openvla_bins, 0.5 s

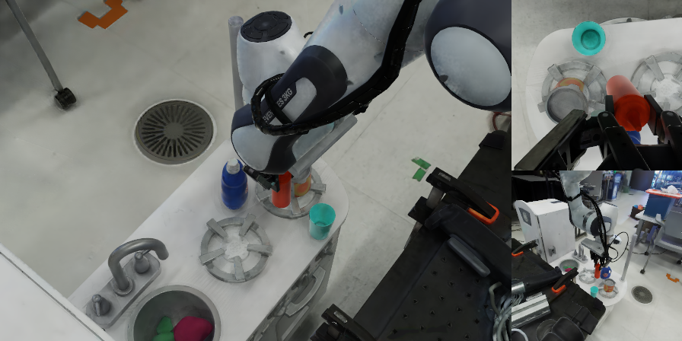R 44 13 1137, 9 59 80, -68 62 -39, 33. Camera 1146, 0 -53 -85

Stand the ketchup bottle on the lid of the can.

138 94 159 127 129 129 1
